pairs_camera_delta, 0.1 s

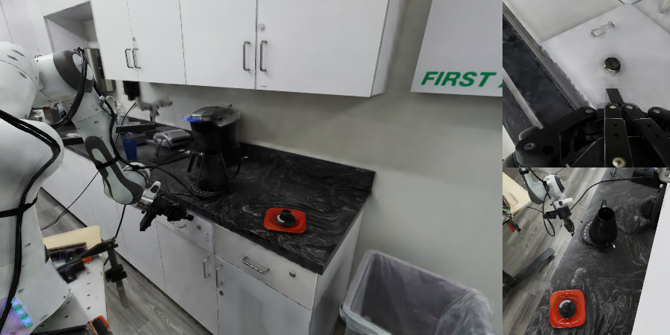R -261 216 1047, 83 43 35, -55 61 57, 0. Camera 729, 2 -93 -37

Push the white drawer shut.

position x=+9 y=+3 z=+9 rotation rx=-1.3 ry=-0.8 rz=-1.0
